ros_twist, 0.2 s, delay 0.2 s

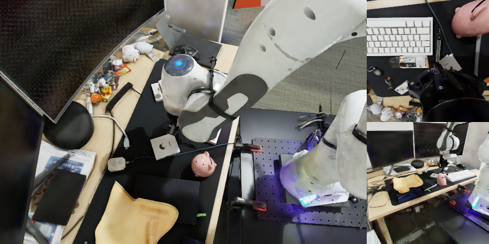R 437 -143 74, 2 0 -100, 31 95 1, 10. Camera 396 226 839, 3 -46 -89, -100 -6 0

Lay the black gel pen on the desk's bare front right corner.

twist: {linear: {x: 0.000, y: 0.001, z: -0.002}, angular: {x: 0.00, y: 0.00, z: 0.00}}
gripper: {position: 0.000}
